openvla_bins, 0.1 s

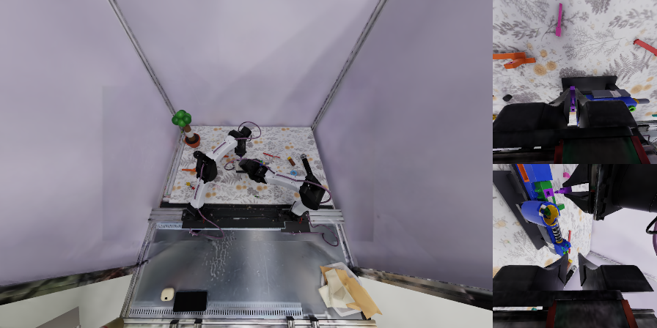R 56 -18 946, -10 -42 90, 11 -90 -41, 24. L -38 -69 1039, 2 17 99, 100 1 -2, 9. Camera 972, 0 -50 -87

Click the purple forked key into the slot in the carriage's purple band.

128 128 128 128 128 128 67 128 130 127 128 128 128 0
